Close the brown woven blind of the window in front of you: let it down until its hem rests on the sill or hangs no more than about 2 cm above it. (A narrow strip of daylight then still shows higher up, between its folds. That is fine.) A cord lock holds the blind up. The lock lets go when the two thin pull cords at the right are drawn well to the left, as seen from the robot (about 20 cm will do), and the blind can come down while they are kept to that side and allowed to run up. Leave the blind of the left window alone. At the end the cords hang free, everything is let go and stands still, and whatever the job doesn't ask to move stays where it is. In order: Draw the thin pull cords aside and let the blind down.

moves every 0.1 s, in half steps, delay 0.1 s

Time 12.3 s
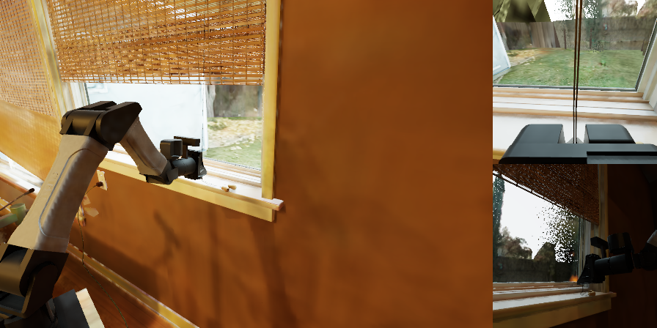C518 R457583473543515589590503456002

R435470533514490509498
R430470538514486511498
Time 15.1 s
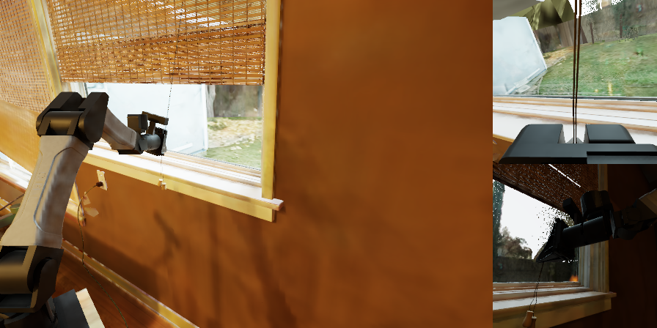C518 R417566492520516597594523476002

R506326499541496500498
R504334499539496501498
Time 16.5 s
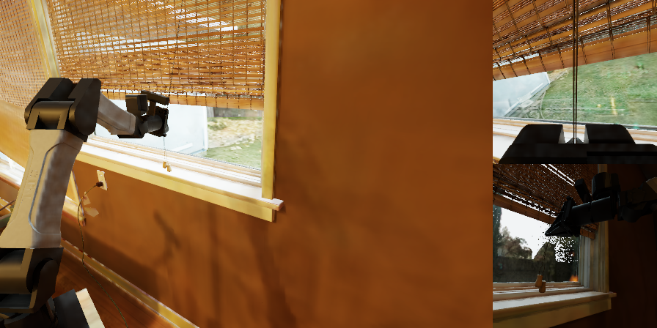C518 R422543491522502598594525478002

R515330485540500494498
R509346486536498495498
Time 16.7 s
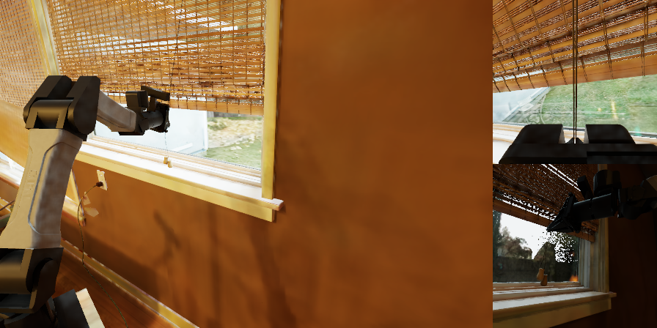C518 R423540490523499597594525478002

R520314478540500494498
R516330478538500495498
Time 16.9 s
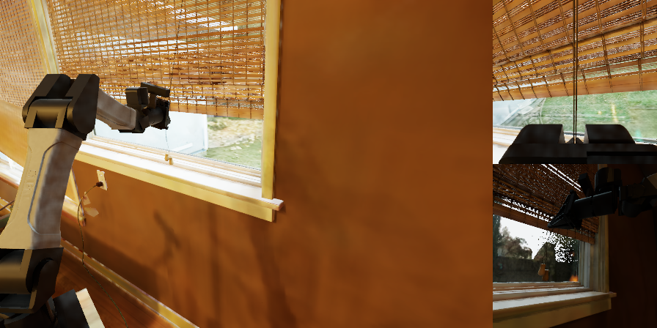C518 R424535490523496597595525479002

R510350480534498495498
R517330474536500495498
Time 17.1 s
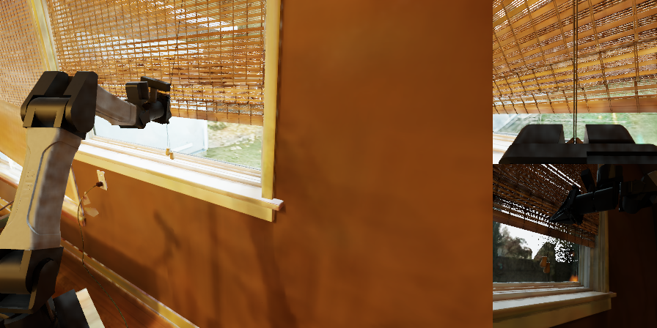C518 R426529490524492597595525479002

R512352477532498496498
R522326469535500493498
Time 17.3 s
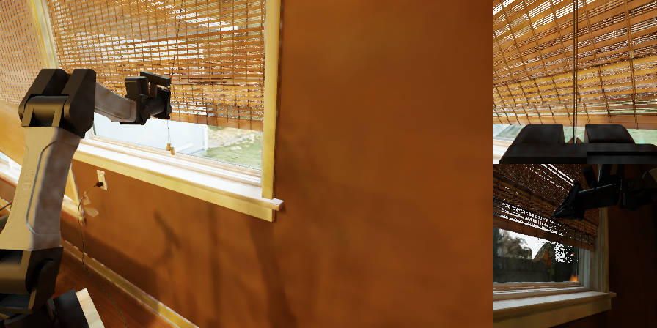C518 R428525490524489596595525479002

R517344470533500493498
R525322462537502491498
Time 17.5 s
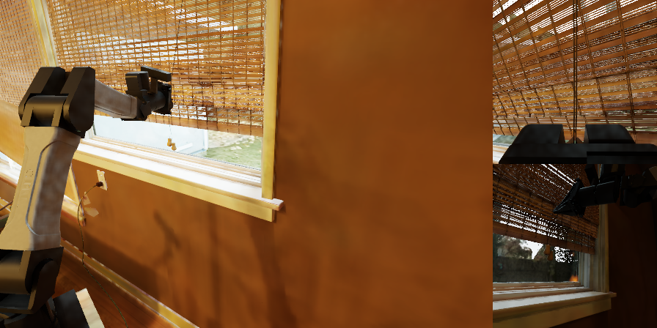C518 R430520489525486596595525479002

R516344466533500491498
R524324458535502491498
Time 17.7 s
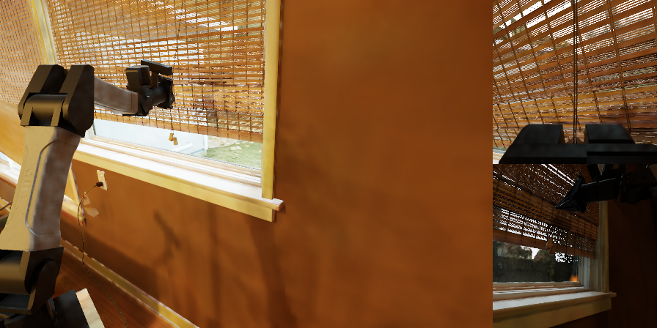C518 R432514488525482595595524479002

R517346460531500492498
R524332455533502490498
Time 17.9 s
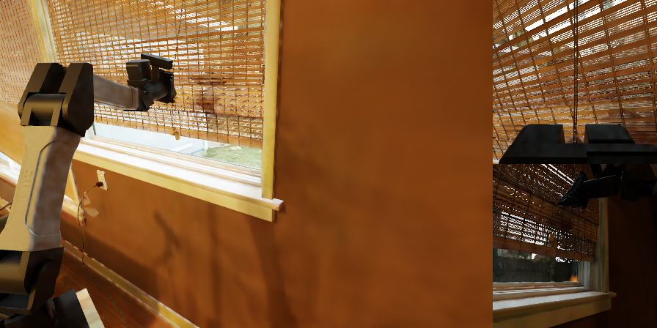C518 R434509487526479594595524479002

R514354458529500492498
R521338453531502490498
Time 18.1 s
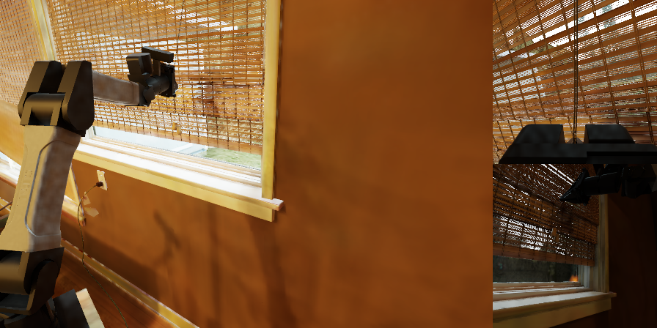C518 R436503486527476593595523478002

R512360457529500490498
R519350453529502490498
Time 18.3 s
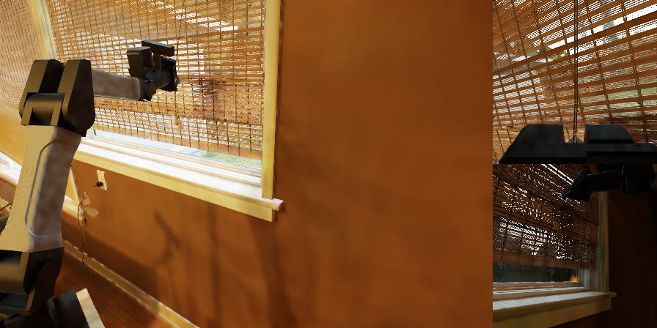C518 R438498486527473592595522478002

R524342448528502488498
R517360452527502491498
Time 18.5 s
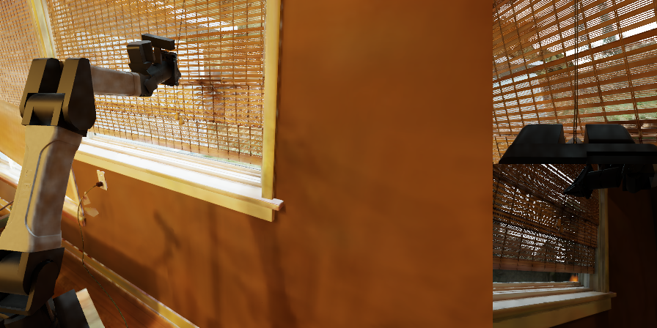C518 R440493484528471592595521478002

R517366454526502489498
R516380456524502489498
